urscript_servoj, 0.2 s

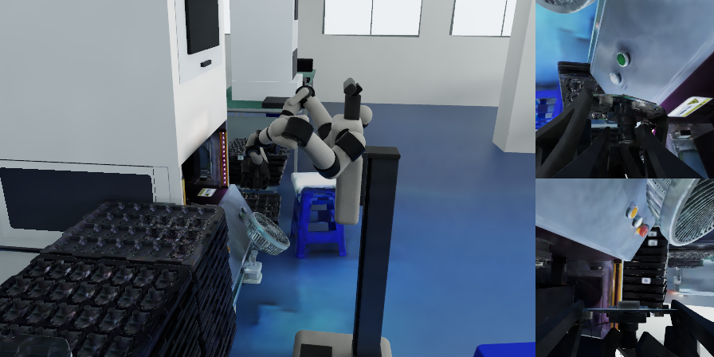R joints 43 150 58 -138 -82 14 7, 379 22 91, 27 82 -50, -96 28 -4, 69. L joints 42 145 84 -136 -68 -38 4, 377 20 112, 27 -41 -87, 93 32 14, 25. Camera 66 1790 782, 13 -93 -34, -99 -13 0
servoj([0.7541, 2.6250, 1.0052, -2.4150, -1.4267, 0.2525, 0.1288]) # right
rq_move(61) # right
servoj([0.7254, 2.5329, 1.4598, -2.3684, -1.1909, -0.6696, 0.0727]) # left
rq_move(184) # left

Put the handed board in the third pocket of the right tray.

servoj([0.7498, 2.5958, 0.9647, -2.4225, -1.4598, 0.2579, 0.1434]) # right
rq_move(108) # right
servoj([0.6977, 2.4881, 1.4577, -2.3888, -1.1952, -0.6910, 0.1006]) # left
rq_move(142) # left
